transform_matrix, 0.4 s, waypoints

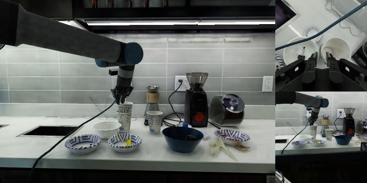R 688 344 183, 3 45 -89, 98 17 12, 22. Camera 340 -415 319, 51 85 -10, 86 -51 0
matrix: -0.207 0.978 0.029 0.688 0.878 0.173 0.447 0.344 0.432 0.118 -0.894 0.183; gripper: 0.022

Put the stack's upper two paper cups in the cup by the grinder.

matrix: -0.210 0.977 0.029 0.690 0.878 0.176 0.446 0.360 0.431 0.119 -0.895 0.151
